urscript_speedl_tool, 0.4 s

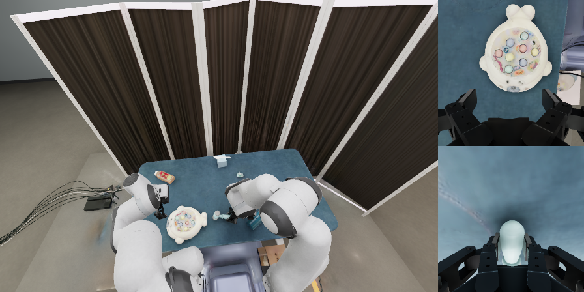R 35 1122 450, -51 86 2, -6 -1 -100, 28. L -319 909 416, 17 98 8, 20 5 -98, 85. Camera 1149, -2 72 70, 100 2 0

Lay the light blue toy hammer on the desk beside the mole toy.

speedl(in_tool([0.001, -0.002, 0.003, 0.00, 0.00, 0.00]), a=5) # right
rq_move(69) # right
speedl(in_tool([0.000, 0.000, 0.000, 0.00, 0.00, 0.00]), a=5) # left
rq_move(0) # left
